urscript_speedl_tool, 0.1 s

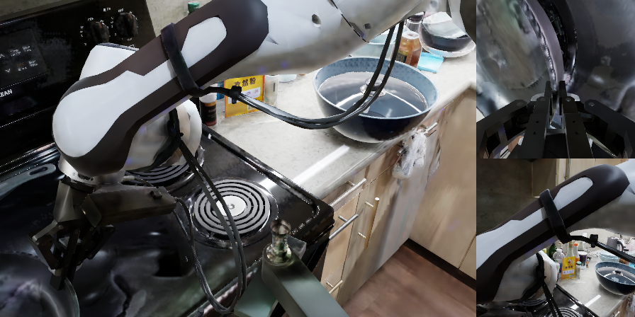R -255 545 396, -32 86 -39, 54 51 67, 10. Camera 667, 0 63 78, 100 0 0

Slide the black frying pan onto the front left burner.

speedl(in_tool([0.003, -0.005, -0.003, 0.00, 0.00, 0.00]), a=5)
rq_move(133)
